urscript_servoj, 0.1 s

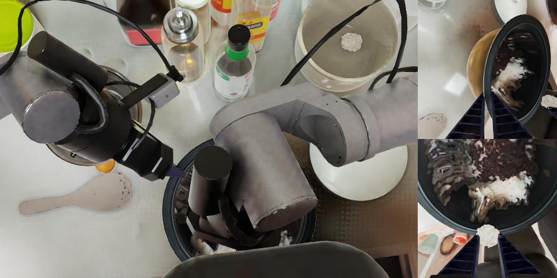R joints -76 -41 60 -130 -94 90 39, 143 -20 172, -24 11 -97, -42 -91 0, 29. L joints -67 61 -66 -106 111 61 85, 270 36 133, -26 -57 -78, -61 -53 59, 12. Camera 159 4 956, 18 -2 -98, -13 -99 0
servoj([-1.3269, -0.7076, 1.0405, -2.2634, -1.6455, 1.5643, 0.6847]) # right
rq_move(183) # right
servoj([-1.1670, 1.0643, -1.1587, -1.8503, 1.9399, 1.0696, 1.4765]) # left
rq_move(225) # left

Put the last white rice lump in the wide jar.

rq_move(187) # right
rq_move(241) # left
